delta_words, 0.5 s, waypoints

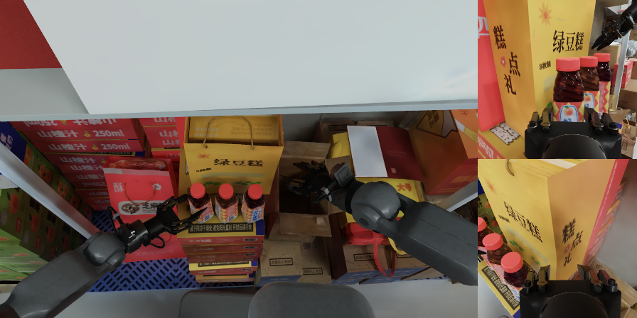R 158 1011 451, -49 68 55, 72 -3 69, 52. L -92 1108 395, 79 21 58, 59 0 -81, 54. Camera 1077, 2 90 43, 100 -2 0

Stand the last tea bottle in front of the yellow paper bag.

R right 0 open 1 L left 1 down 8 tipaway 0 open 35
